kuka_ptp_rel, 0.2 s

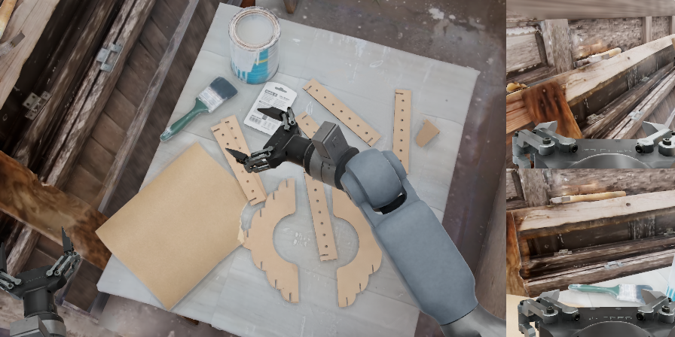R joints -62 62 33 106 18 -35 -27, 562 -216 140, 79 44 -44, 47 -88 -3, 101. L joints 75 -79 -31 -114 -8 24 6, 540 206 140, 95 -15 -28, -17 -99 -3, 103. Camera 91 -7 1215, 34 -17 -93, -44 -90 0

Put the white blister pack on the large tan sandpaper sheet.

R: PTP_REL {A1 10.59, A2 -9.65, A3 -6.91, A4 -9.30, A5 0.15, A6 -1.37, A7 -13.17}
R: GRIP(96.7)
